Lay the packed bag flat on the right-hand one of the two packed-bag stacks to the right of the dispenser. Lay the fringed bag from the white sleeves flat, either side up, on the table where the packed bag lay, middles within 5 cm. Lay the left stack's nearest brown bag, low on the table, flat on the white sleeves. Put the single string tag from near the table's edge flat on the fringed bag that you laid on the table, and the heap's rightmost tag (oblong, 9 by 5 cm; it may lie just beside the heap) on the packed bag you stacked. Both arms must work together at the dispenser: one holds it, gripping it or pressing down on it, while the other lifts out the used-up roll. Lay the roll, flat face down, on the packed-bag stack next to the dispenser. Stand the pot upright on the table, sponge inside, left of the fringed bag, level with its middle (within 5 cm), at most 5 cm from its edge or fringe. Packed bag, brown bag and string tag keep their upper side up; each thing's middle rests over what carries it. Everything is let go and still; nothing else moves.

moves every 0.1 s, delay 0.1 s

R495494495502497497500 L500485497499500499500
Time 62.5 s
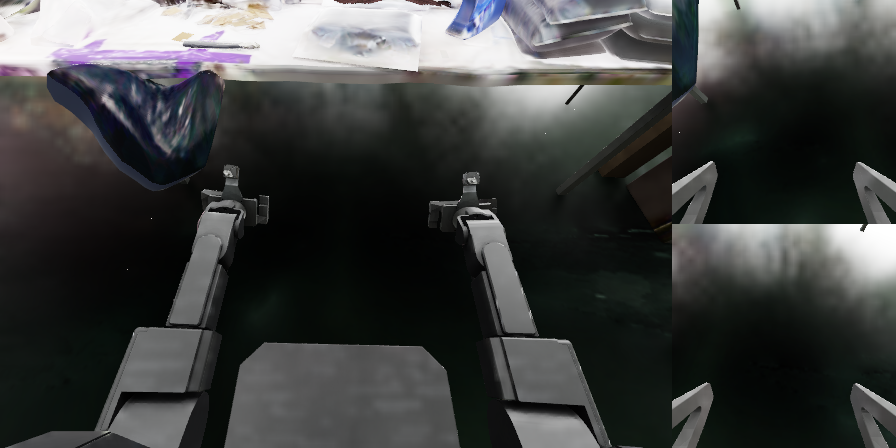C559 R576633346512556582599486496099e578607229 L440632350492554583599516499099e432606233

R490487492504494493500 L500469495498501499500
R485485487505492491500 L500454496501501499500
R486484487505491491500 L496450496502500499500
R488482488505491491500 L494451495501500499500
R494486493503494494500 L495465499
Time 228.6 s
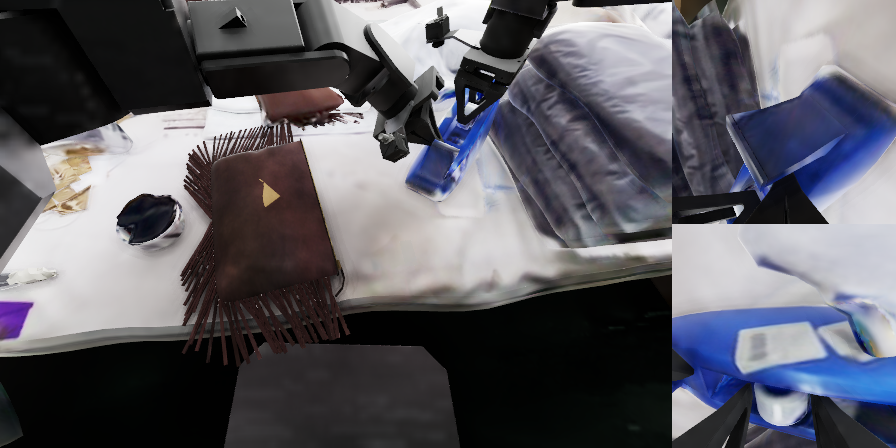C558 R554567342500600500560500580039e606489291 L542570328577561482441579515000e434522314

L498505500
L498505500
L498504500
L498504500
R500499500500500500492 L498505500
R500498500500500500492 L498504500
R500498500500500500492 L498505500
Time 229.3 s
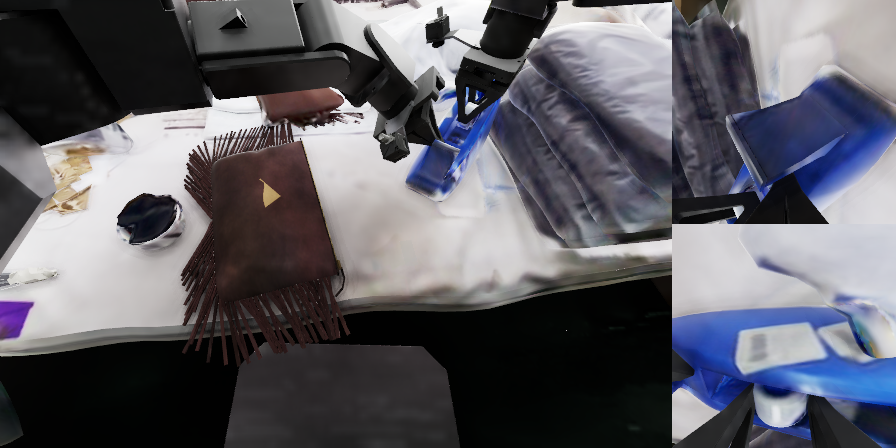C558 R554567342500600500560500580036e606489291 L542570328577561482441579515000e434522314

L498504500
L498504500
L498504500
L498504500
L498505500
L498505500
L498504500
L498504500
L498504500
L498504500
L498505500
L498504500
R500492500 L498505500
R500486500 L498504500
R500482500 L498504500
R499477502 L498504500
R498476502 L498504500
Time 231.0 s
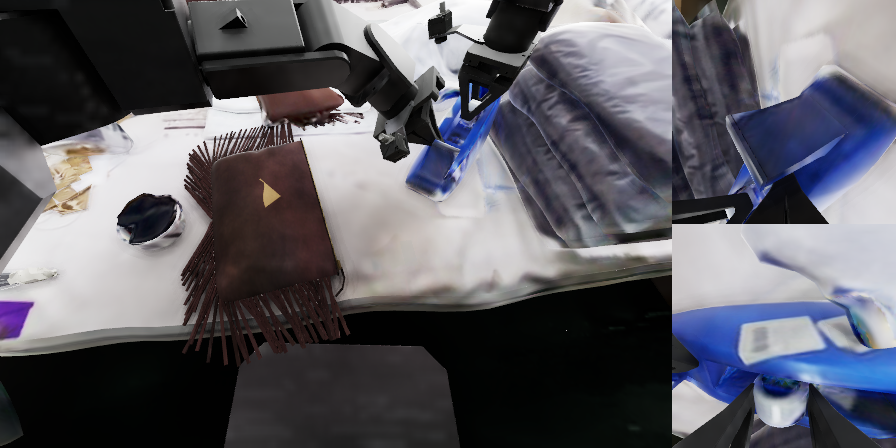C558 R554564342501600499561500580036e606487290 L542570328577561482441579515000e434522314

R498477502 L498504500
R499474502502500503490 L498504500
R499469503504500505490 L498504500
R500462504506500507490 L498504500
R499458502506499508490 L498504500
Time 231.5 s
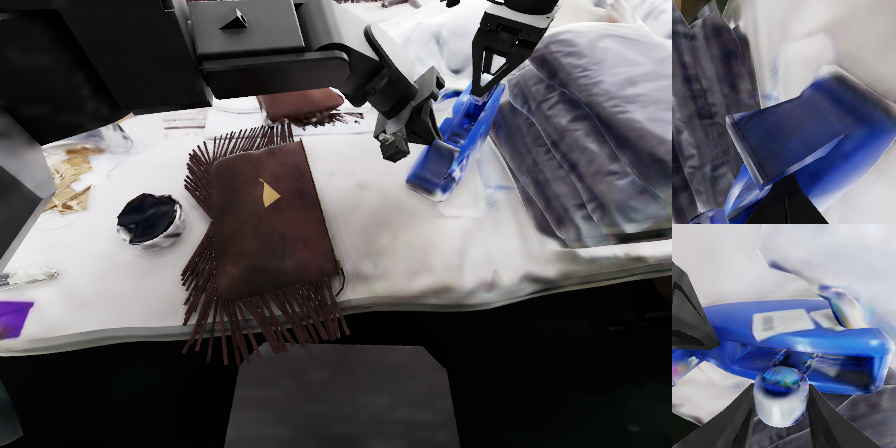C558 R554552342496600503560500580036e609483286 L542570328577561482441579515000e434522314

R498456501507499509490e509481480 L498505500
R504458500508499510490e515483476 L498504500
R512459498509499510490 L498504500
R513470496507500511490 L498504500
R517477495508499513490 L498504500
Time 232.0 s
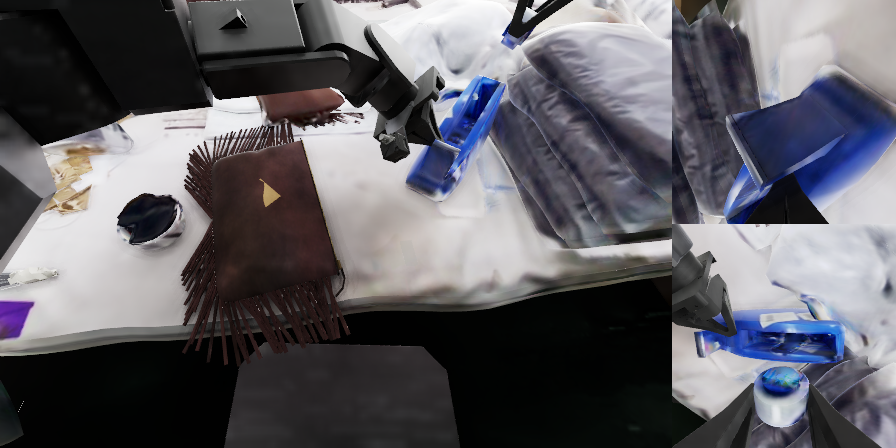C558 R558535342479597515560500580036e618480274 L542570328577561482441579515000e434522314

R519479493510498515490 L498504500
R530486492511500516490 L495496501
R536491492511500515490 L491488502
R523495493506500509490 L491487502
R522497494506500509490 L491480501
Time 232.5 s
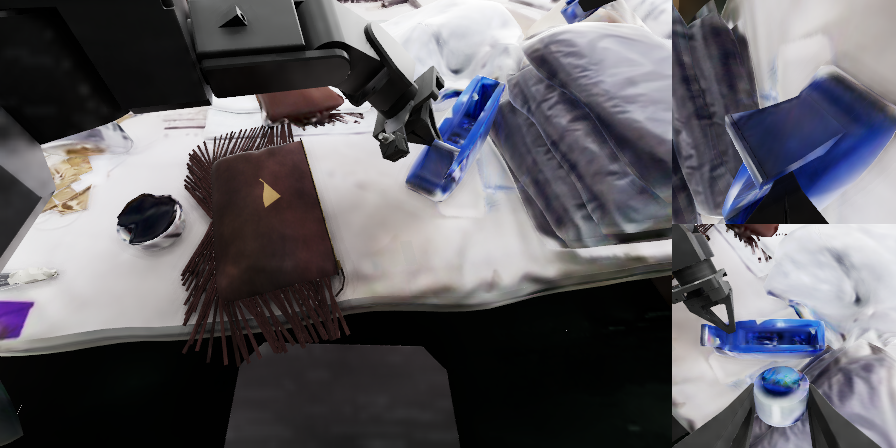C558 R572528339457585531559501581036e632488258 L542570328576562482439578514000e434521314

R523498493509498512490 L489473502
R526499495506502509490 L489473503
R530500495505502509490 L483473503501498499514
R527495496509499512490 L480471499500497500507
R525497498506502509490 L484471500501498499505
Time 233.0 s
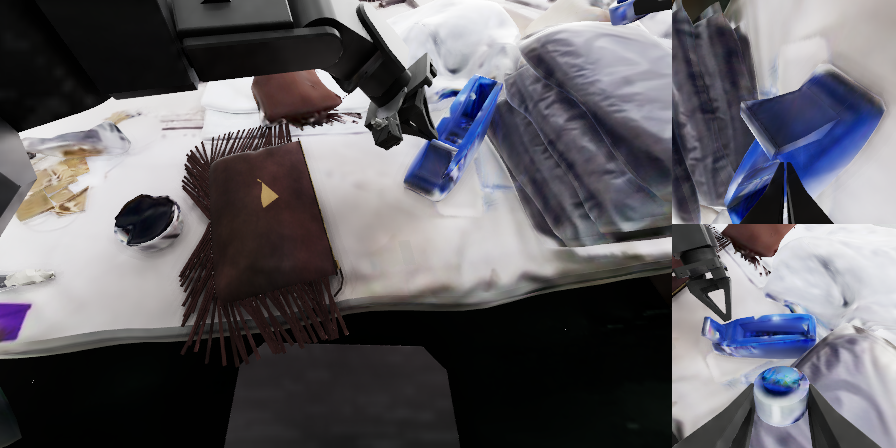C558 R580527335439569539553499585036e639495246 L536566329574565483436576511008e430516313

R534500498505504510490 L479470501502496500500
R531496496508500513490 L473473498501494502506
R527499499505501509490 L477473497502497501506
R532502499505504509490 L476472499503496501510
R528500497509501512490 L473472496502494502508
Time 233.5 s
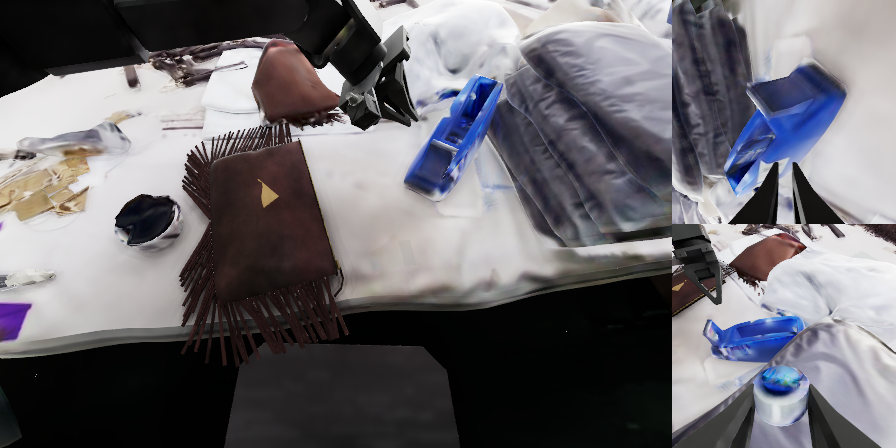C558 R593526332428552546554500584036e643502237 L527560330571569490431572506012e422510310

R523502498505502507490 L479474496502497500505
R520510501502504505490 L480474499502497499508
R507509501504500506490 L481478497501497501507
R506515500502500504490 L478475497502496501500
R507510501 L485476499503497499500e483492490
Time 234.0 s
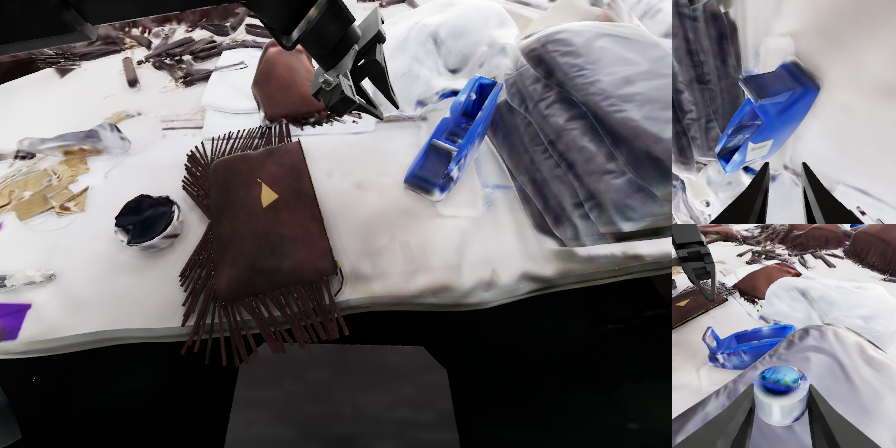C558 R600530331423538551555499584036e644505234 L517555331568573496427568500023e415506306

R505507500501501502490 L489479496502499499507e486495492
R502507501501500503490 L489482495501499499507
R502510501500500502490 L488484497
R503509501 L488483497501498499500
R502507501501501501490 L490482497
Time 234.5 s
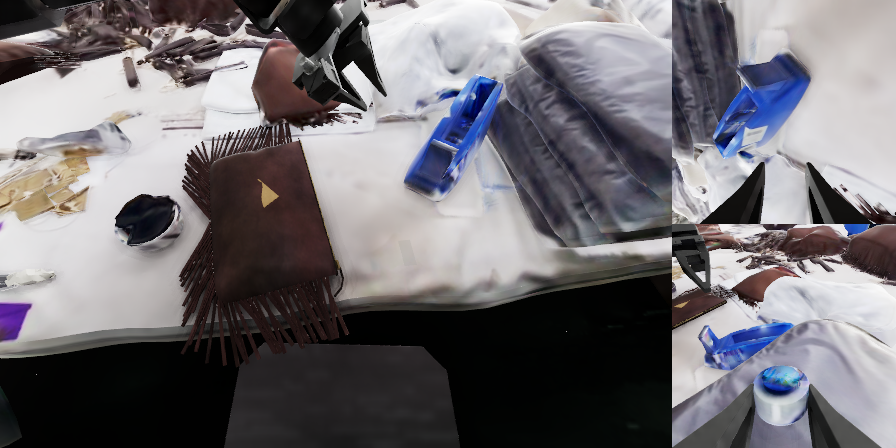C558 R601534331421534551555500584036e644506235 L512553331567575499425566498029e411505304

R502507501 L491480496502500499500
R502507500500500502490 L490482498502499499500
R501505500 L492482497
R502504501 L494484496
R501501501 L496485496
